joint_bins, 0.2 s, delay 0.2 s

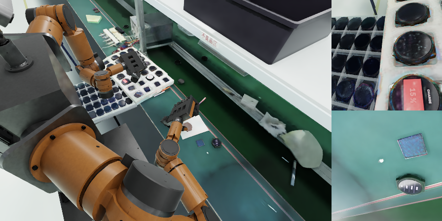R joints 119 -68 24 103 -40 -49 -146, 437 -218 67, 31 -44 -84, -94 -26 -21, 76, tips -95 -68 154, -122 -148 155, -97 -166 152, -38 -91 42, -19 -109 34. L joints -96 -101 -42 97 -102 95 -38, 364 311 63, -23 39 -89, 66 73 15, 71, tips -95 69 153, -115 139 153, -94 163 151, -37 90 42, -18 109 35. Camera 70 -559 823, 32 51 -80, 84 -54 0

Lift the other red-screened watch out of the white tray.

128 128 128 128 128 128 128 127 128 128 128 128 128 128 128 128 128 128 128 128 128 128 128 114 132 139 130 117 145 132 120 128 128 128 128 128 128 128 128 128 128 128 128 128 128 128
